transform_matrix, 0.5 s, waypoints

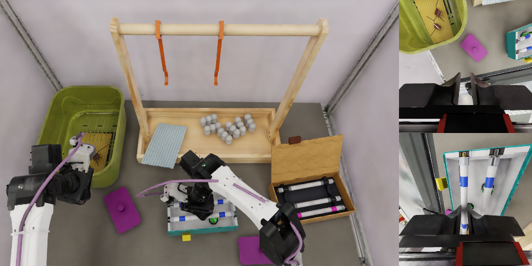R 241 -14 110, -34 29 -90, 94 6 -33, 15. L 265 330 251, 41 -10 -91, -25 -97 0, 26. Camera 4 -2 1050, 50 0 -86, 1 -100 1
right matrix: 0.039 0.940 -0.338 0.241 0.955 0.064 0.289 -0.014 0.294 -0.334 -0.896 0.110; gripper: 0.015
left matrix: 0.878 -0.250 0.407 0.265 -0.229 -0.968 -0.102 0.330 0.419 -0.004 -0.908 0.251; gripper: 0.026

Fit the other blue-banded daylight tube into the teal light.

right matrix: 0.036 0.952 -0.304 0.243 0.930 0.080 0.360 -0.013 0.367 -0.296 -0.882 0.101; gripper: 0.000
left matrix: 0.878 -0.250 0.408 0.264 -0.228 -0.968 -0.101 0.330 0.420 -0.004 -0.907 0.251
